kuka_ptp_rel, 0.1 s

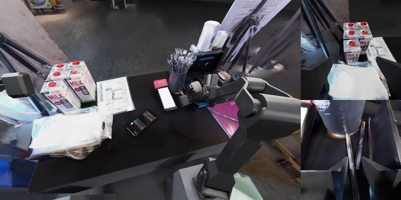R joints -23 108 53 3 -18 -26, 420 -403 15, 66 5 -75, 14 -99 5, 28. L joints 0 69 75 -44 0 1, 352 279 296, 79 0 -62, -1 -100 -1, 86. Camera 24 -80 535, 63 -13 -77, -20 -98 0

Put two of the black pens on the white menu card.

R: PTP_REL {A1 0.06, A2 -0.14, A3 0.11, A4 -0.03, A5 0.04, A6 0.01}
R: GRIP(18.4)
